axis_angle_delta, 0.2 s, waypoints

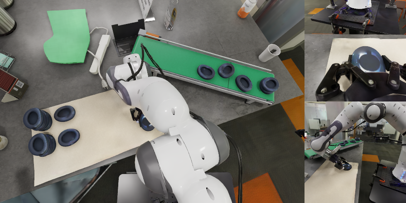R 438 147 18, -81 -26 -53, -31 95 0, 77. Camera 291 202 818, 32 -9 -94, -1 -100 9

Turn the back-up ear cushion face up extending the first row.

position: -0.1 -0.1 0.3; rotation: -0.12 -0.74 0.66 0.2; gripper: 3.8
